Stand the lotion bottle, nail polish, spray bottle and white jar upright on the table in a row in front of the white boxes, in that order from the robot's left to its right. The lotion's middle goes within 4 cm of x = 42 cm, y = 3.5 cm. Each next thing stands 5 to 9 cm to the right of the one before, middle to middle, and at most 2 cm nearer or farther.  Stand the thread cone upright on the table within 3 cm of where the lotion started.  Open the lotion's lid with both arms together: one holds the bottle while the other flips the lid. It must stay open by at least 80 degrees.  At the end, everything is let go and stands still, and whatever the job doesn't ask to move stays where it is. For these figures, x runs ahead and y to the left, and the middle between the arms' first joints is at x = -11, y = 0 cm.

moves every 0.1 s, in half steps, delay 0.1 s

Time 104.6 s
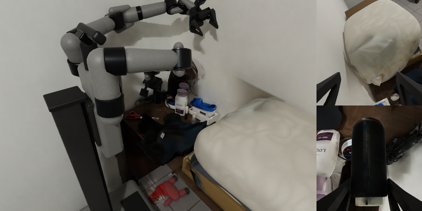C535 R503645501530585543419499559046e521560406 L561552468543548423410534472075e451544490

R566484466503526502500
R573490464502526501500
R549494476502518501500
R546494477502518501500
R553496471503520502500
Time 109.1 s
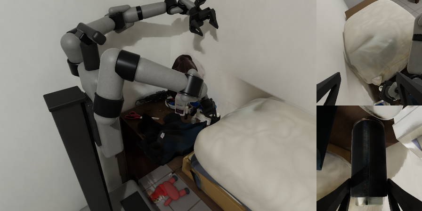C535 R586668461559580491516500599046e529579394 L561552468543548423410534472075e451544490

R505506496
R504506498
R501504498
hold
hold
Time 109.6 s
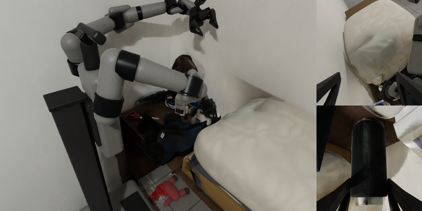C535 R587669461560579491515500599046e529580394 L561552468543548423410534472075e451544490

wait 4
R501502498498500499517
R501502498498502499517
R500502500500502500512
R500496503
R502494501
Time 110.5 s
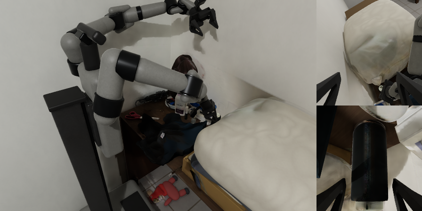C535 R586670461561579491515500599061e529580394 L561552468543548423410534472075e451544490

R502496501
R496490502
R489484502
R477462505
R469448502499500502500
R468424499499496504500
R474406496500494507500
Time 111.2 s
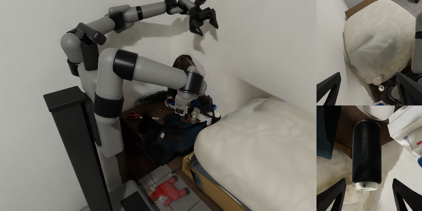C535 R582664462560579492515499599061e529576393 L561552468543548423410534472075e451544490

R489394477500488510500
R497392463501484513500
R509398450500482510500
R510410445503482507500
R504442456501486506500
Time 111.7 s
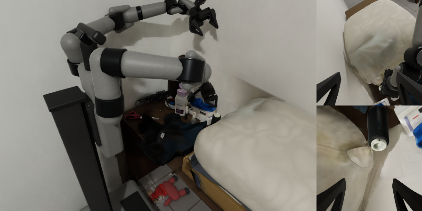C535 R579639455554584498501502600061e525558379 L561552468543548423410534472075e451544490

R502462470501490506500
R499482492502494504500
R494492501
R495496506
R495496506
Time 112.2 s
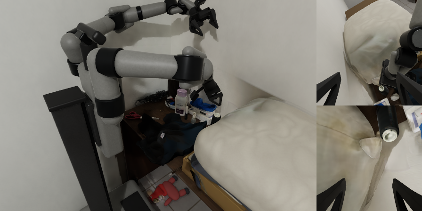C535 R579633449551586501495502600061e522553371 L561552468543548423410534472075e451544490

R495496506
R496496505
R496496505
R498496503
hold
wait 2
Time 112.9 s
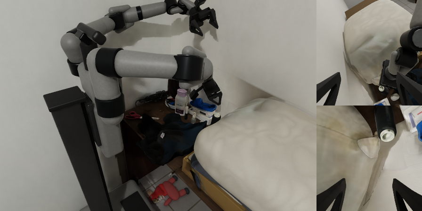C535 R579633450551586502495501600061e522553371 L561552468543548423410534472075e451544490

hold
hold
hold
hold
hold
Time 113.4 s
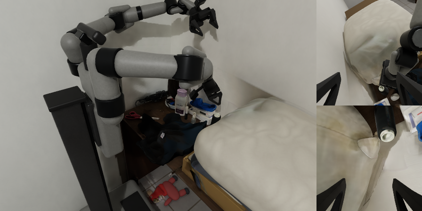C535 R579633450551586502495501600061e522553371 L561552468543548423410534472075e451544490

hold
hold
hold
hold
hold
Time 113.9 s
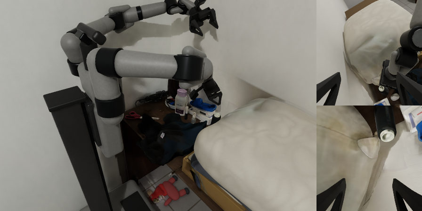C535 R579633450551586502495501600061e522553371 L561552468543548423410534472075e451544490

done
